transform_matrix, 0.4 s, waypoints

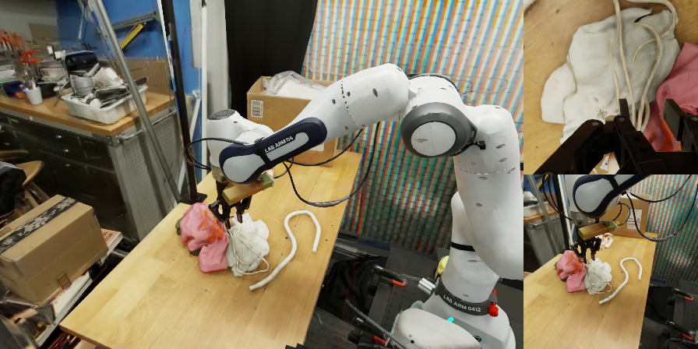R 618 163 122, -1 -1 -100, 37 93 -1, 34. Camera 125 773 784, 46 -71 -54, -84 -54 0
matrix: -0.927 0.374 -0.012 0.618 0.374 0.927 -0.007 0.163 0.008 -0.011 -1.000 0.122; gripper: 0.034

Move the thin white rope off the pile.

matrix: -0.933 0.359 -0.001 0.631 0.359 0.933 0.002 0.159 0.002 0.002 -1.000 0.074; gripper: 0.033
